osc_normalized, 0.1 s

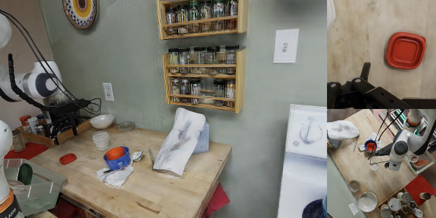R 355 211 96, 0 -1 -100, -100 3 0, 87. Camera -92 -620 496, 78 53 -33, 53 -84 -9

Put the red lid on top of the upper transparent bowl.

[-0.010, 0.004, -0.027, 0.002, 0.005, -0.016, -1.00]
